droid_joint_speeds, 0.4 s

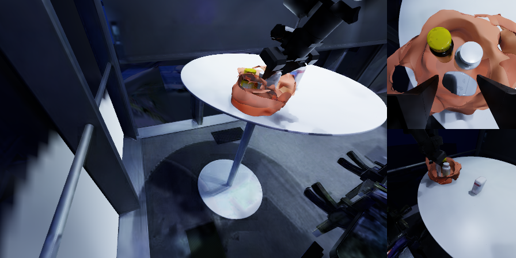R joints 8 115 99 -48 6 12, 486 50 110, 45 -4 -89, -10 -100 0, 61. Camera 213 535 279, 64 -44 -63, -54 -84 4

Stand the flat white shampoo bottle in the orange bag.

[0.02, -0.29, 0.26, -0.40, 0.05, 0.00, 0.29]
